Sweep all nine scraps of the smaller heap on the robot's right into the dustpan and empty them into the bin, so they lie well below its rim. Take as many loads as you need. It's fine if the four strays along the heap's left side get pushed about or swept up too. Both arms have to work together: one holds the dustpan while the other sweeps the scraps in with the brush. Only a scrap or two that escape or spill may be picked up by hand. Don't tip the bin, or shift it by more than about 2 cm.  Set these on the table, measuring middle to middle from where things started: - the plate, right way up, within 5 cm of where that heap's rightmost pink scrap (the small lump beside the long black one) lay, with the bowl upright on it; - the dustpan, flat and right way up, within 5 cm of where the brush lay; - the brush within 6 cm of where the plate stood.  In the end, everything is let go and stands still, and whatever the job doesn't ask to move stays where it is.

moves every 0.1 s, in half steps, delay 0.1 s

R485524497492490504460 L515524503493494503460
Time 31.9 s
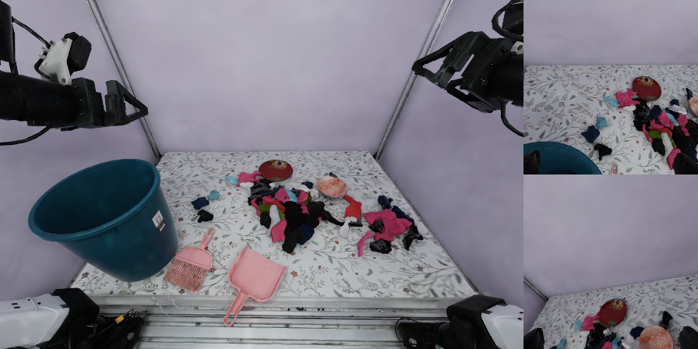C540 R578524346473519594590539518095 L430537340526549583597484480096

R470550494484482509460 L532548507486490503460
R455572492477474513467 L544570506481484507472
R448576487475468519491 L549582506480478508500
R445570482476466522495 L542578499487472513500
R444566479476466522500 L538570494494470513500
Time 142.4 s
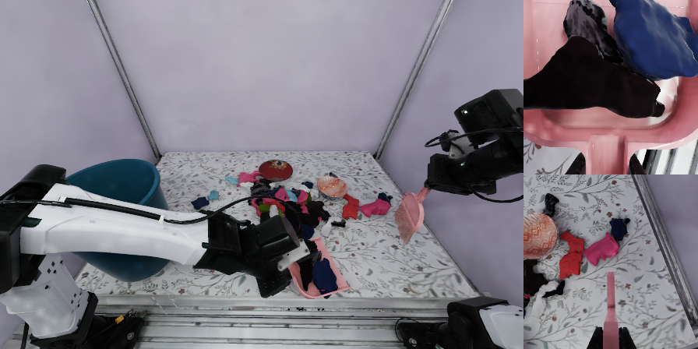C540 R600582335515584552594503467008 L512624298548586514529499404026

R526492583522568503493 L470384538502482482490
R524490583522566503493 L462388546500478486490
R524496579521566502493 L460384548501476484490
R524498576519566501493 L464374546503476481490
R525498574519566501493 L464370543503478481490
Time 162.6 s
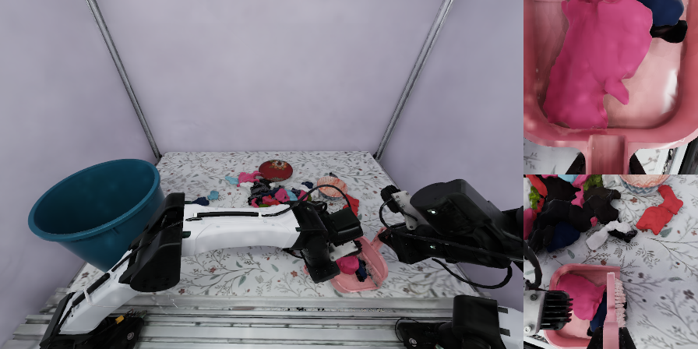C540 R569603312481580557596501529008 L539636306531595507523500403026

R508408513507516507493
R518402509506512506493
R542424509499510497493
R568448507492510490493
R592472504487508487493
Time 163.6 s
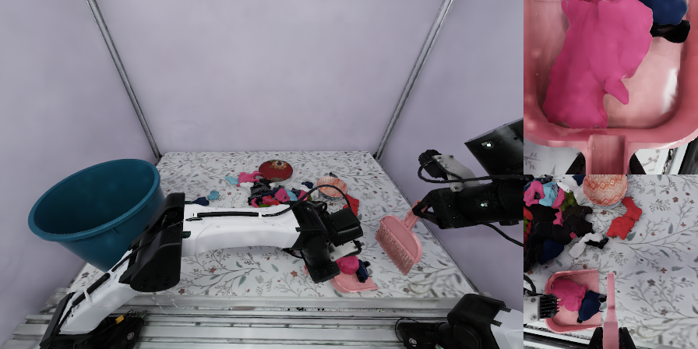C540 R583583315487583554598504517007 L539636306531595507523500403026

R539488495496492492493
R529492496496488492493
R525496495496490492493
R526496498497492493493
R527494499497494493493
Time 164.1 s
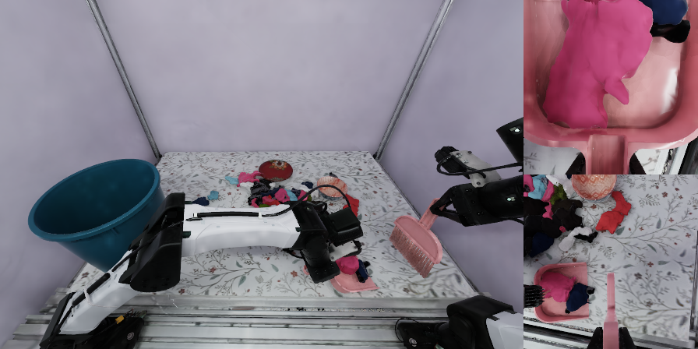C540 R590580314489585551598503518007 L539636306531595507523500403026

R522496500498494496493
R522494500498496496493
R520496499498496496493
R518494498499496494493
R513496499499496494493
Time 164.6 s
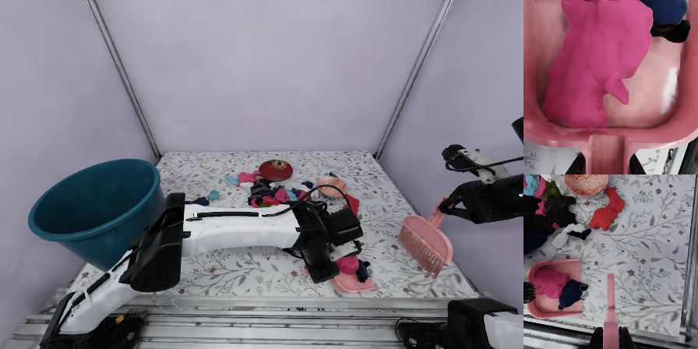C540 R594579314489587549598502518008 L539636306531595507523500403026

R508498498
R506500499
R507500500
R507498500
R506500502
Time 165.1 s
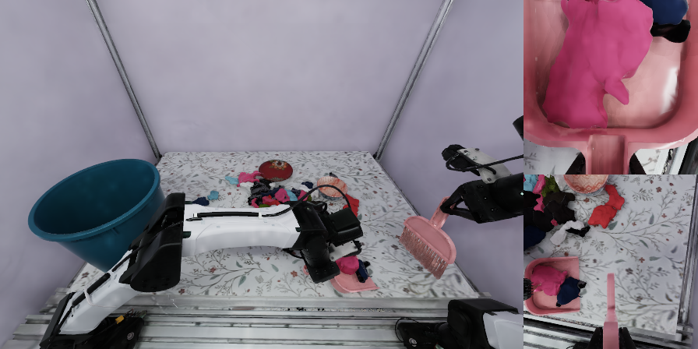C540 R595580314489587547598501519008 L539636306531595507523500403026

R506498502
R504498501
R504498501
hold
hold
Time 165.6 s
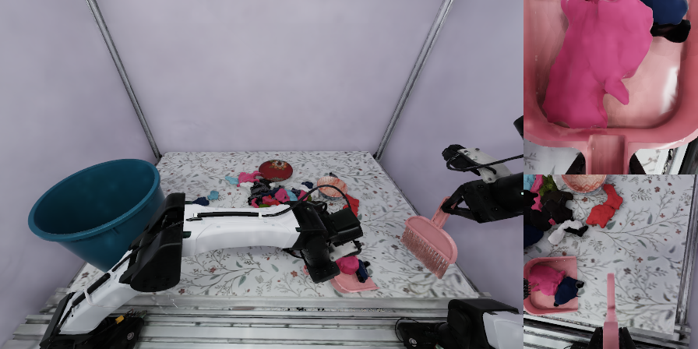C540 R596580314490588547598500520008 L539636306531595507523500403026

hold
R487502501506486499493
R476504503511470498493
R463506504517458497493
R454510508518448498493
R448514509518444498493
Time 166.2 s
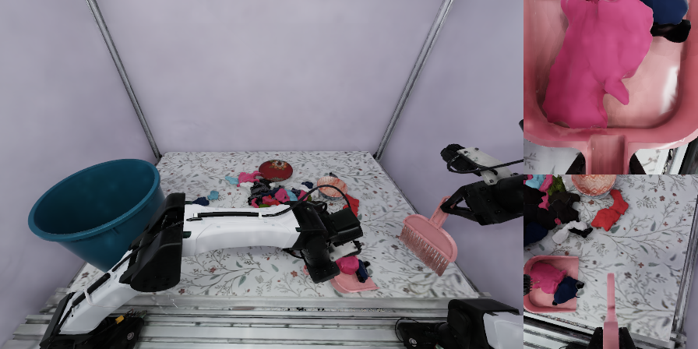C540 R594579314487586550595498530007 L539636306531595507523500403026

R448514513518442498493
R447514515519442496493
R445512514521440497493
R442516511522440496493
R441520509524442497493
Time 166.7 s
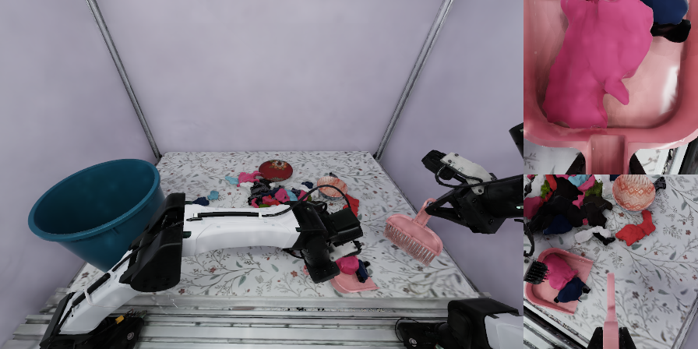C540 R587581315473582551582491557008 L539636306531595507523500403026

R442538500524450492493
R447552493527460489493
R456562487528476487493
R471564490527490485493
R487554506521504490493
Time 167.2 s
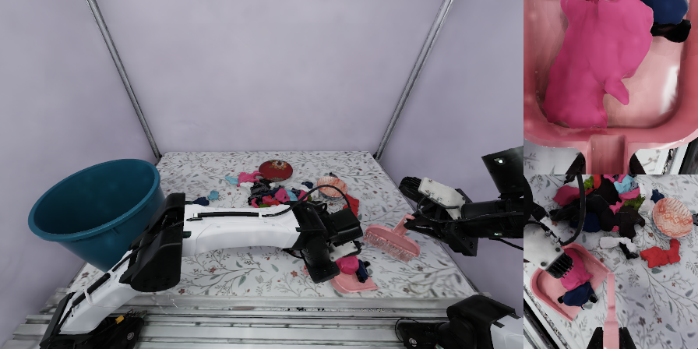C540 R577590311462577551559478578008 L539636306530595507523500403026

R498544518515514496493
R504538527510518499493
R503536524508514503493
R500536517507510504493
R497536515505506503493
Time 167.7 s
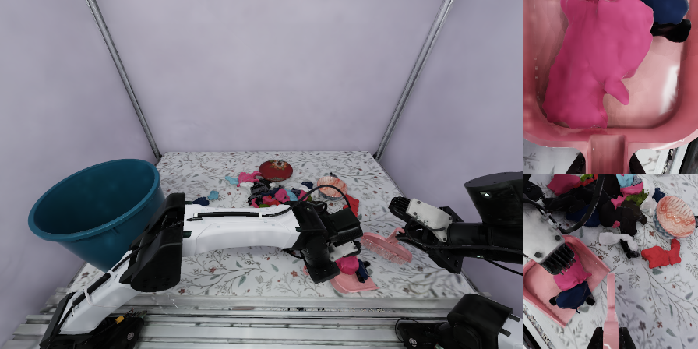C540 R576598310465575556558470576008 L539636306530595507523500403026

R497536515505506503493
R497536515503506502493
R498526513505506503493
R498516513505506503493
R490504515491506513493
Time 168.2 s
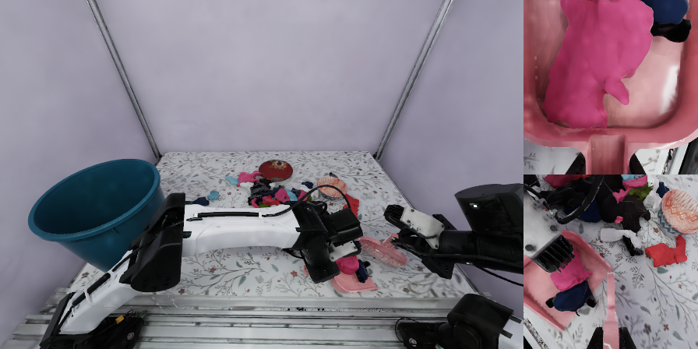C540 R576603310465575556558470575008 L539636306530595507523500403026

R483498518480506523493
R478496522471514529493
R468488519469518535493
R464488510475526534493
R466488504479536532493
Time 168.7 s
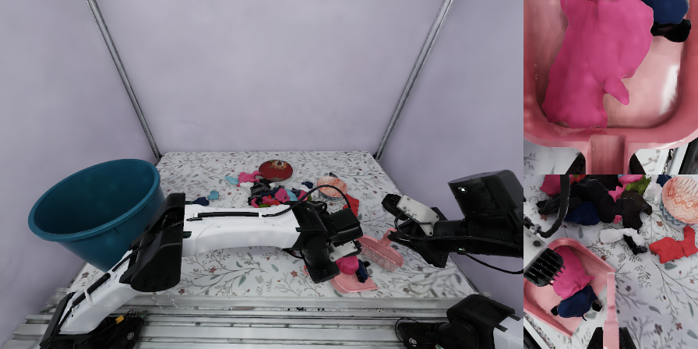C540 R575603313463578550567485573008 L539636306530595507523500403026

R471488500487548527493
R474490499490554522493
R479488503495562518493
R486488507497570515493
R494460513500558514493
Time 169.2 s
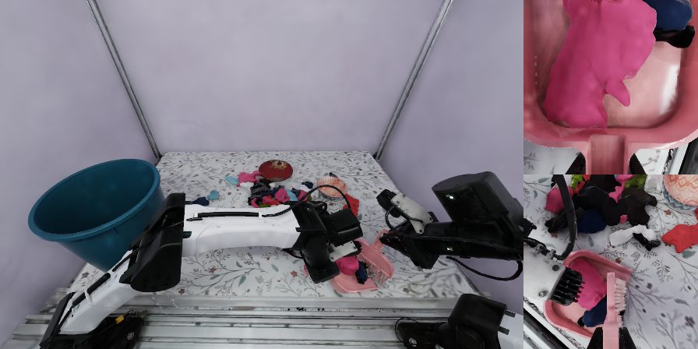C540 R569603311465579550581499559008 L538636306530595507523500403026

R502436516501544513493
R512414518502532511493
R513408513502522508493
R538426508496520502493
R562450505490522493493
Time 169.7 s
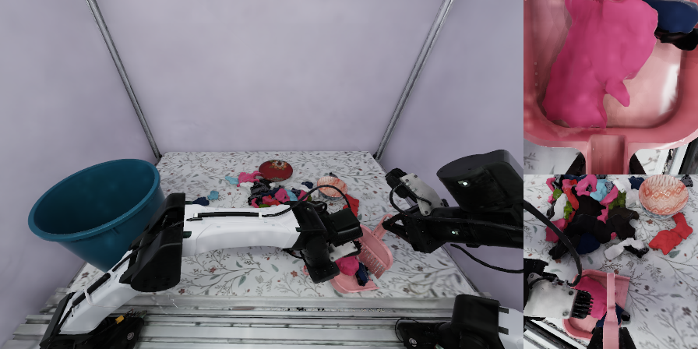C540 R568589312470577556590504543007 L538636306530595507523500403026

R584474501483522489493
R587490493480516487493
R558500489483506489493
R548502486484502492493
R537502488486498493493
